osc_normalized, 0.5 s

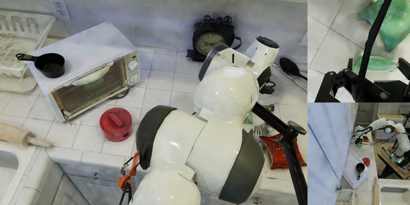R 413 -536 23, -1 16 -99, -100 -7 0, 88. Camera 18 -66 840, 55 -23 -80, -38 -92 0

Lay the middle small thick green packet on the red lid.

[0.000, 0.000, -0.006, 0.001, 0.006, 0.004, -0.02]
